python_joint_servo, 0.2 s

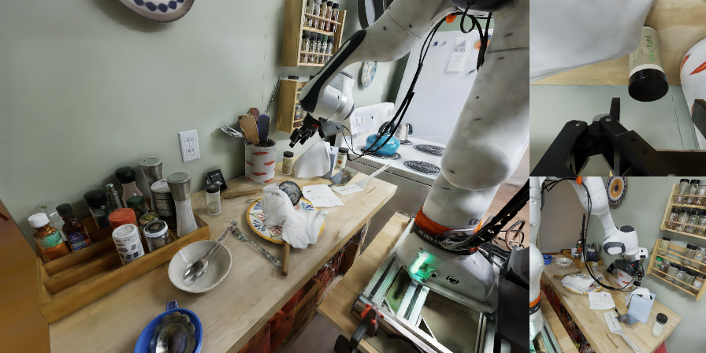R joints -2 1 -5 -143 37 175 -43, 571 -110 163, 50 -2 -86, 3 100 0, 68. Camera 21 644 473, 62 -63 -46, -70 -72 4
arm.servo_j([-0.027, 0.025, -0.094, -2.490, 0.652, 3.055, -0.743])
arm.gripper.move(0.068)

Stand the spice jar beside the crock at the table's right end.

arm.servo_j([-0.022, 0.039, -0.093, -2.480, 0.656, 3.062, -0.735])
